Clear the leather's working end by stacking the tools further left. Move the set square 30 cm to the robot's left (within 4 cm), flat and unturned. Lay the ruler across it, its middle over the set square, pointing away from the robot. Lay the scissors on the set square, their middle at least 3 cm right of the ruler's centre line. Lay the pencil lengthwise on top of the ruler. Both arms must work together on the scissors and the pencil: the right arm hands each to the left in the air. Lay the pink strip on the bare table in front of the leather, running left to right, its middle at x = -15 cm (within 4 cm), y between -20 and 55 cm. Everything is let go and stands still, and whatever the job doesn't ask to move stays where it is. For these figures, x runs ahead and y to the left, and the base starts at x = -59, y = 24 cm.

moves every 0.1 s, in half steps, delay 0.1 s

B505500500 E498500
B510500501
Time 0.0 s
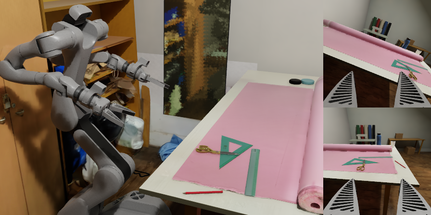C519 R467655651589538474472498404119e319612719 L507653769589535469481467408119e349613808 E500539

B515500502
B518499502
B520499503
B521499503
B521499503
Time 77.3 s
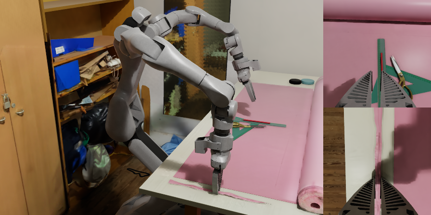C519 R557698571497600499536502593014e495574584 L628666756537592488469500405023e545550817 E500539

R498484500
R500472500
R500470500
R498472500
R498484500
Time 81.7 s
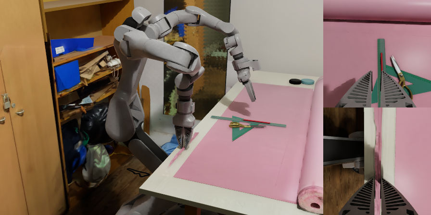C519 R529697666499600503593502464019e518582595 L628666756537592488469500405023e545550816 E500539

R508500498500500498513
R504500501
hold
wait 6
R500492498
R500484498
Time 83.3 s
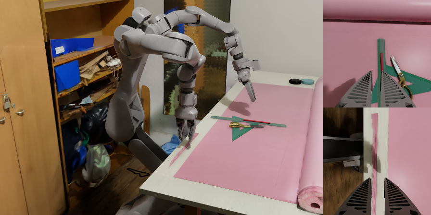C519 R532685660499600503594502465036e512572592 L628666756537592488469500405023e545550816 E500539

R533432402
R522448413e413484468
R514458427e423478478
R517468459
R511482483
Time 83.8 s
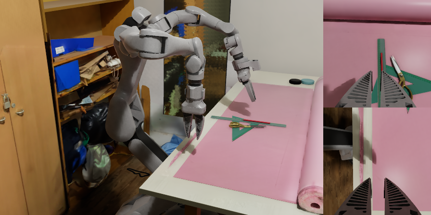C519 R539671640499600502594501465036e493568583 L628666756537592488469500405023e545550816 E500539

R503494493
Re496486501
Re498486500
R504494501
hold
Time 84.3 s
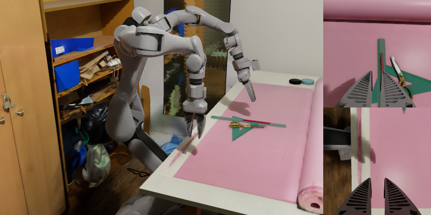C519 R540670638500600503593501464036e490566583 L628666756537592488469500405023e545550816 E500539

hold
hold
hold
hold
hold
hold
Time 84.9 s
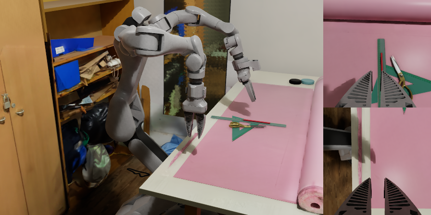C519 R539670639500600503593501464036e490565583 L628666756537592488469500405023e545550816 E500539

hold
hold
hold
hold
hold
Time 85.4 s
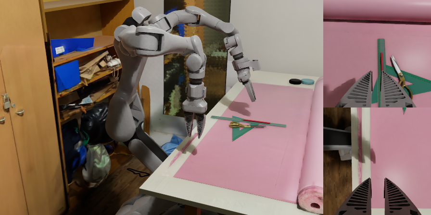C519 R540670639500600503593501464036e491565583 L628666756537592488469500405023e545550816 E500539

hold
hold
hold
hold
hold
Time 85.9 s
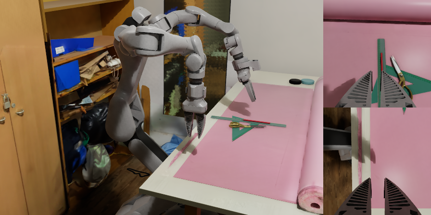C519 R540670639500600503593501464036e491565583 L628666756537592488469500405023e545550816 E500539

done
